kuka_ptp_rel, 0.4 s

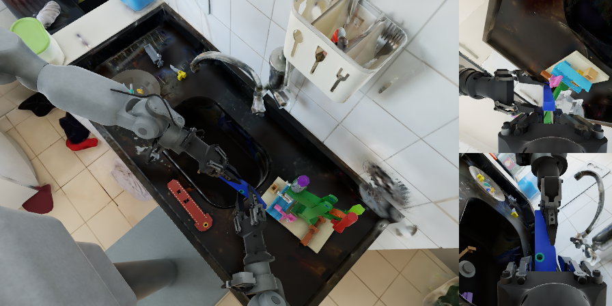R joints 33 27 -120 113 8 19 37, 433 -67 323, 55 81 -18, 59 -23 78, 46. L joints -11 -34 69 -110 87 -12 -10, 439 -37 344, 24 -87 -44, 76 45 -48, 14. Camera 293 -157 1080, 23 25 -94, 73 -68 0

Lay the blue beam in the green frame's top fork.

R: PTP_REL {A1 3.25, A2 -6.45, A3 -3.01, A4 1.53, A5 -3.81, A6 2.33, A7 -2.43}
R: GRIP(47.3)
L: GRIP(0.0)
